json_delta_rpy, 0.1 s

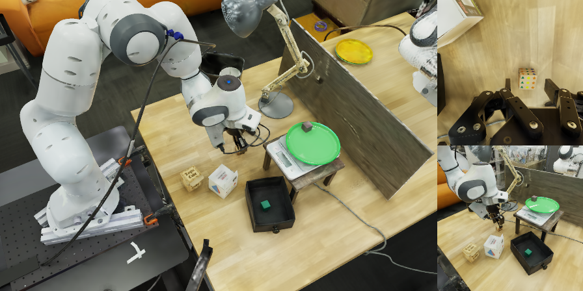R 526 -7 53, 13 -2 -99, 17 99 0, 58. Camera 110 -613 1103, 27 50 -82, 88 -48 0

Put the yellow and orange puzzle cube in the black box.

{"arm": {"grip": 0.66}}
